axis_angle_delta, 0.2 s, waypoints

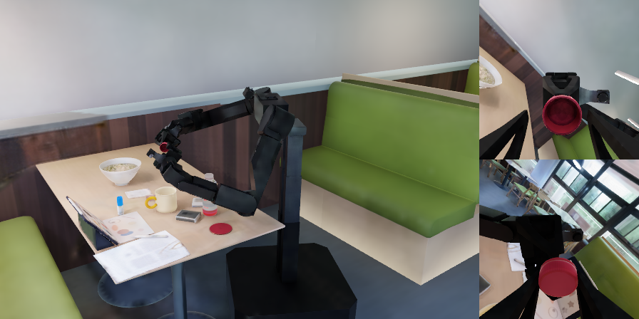R 588 130 290, 11 99 -4, 76 -6 65, 40. L 590 151 282, 22 -93 29, -63 9 77, 66. Base. Camera 475 1933 879, -11 -93 -34, -99 12 0

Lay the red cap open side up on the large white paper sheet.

right position: 0.0 0.0 0.0; rotation: -0.38 -0.52 0.76 0.1; gripper: 2.6
left position: 0.0 -0.4 0.3; rotation: -0.94 -0.32 -0.14 1.0; gripper: 6.8
base: 0.0 0.0 0.0
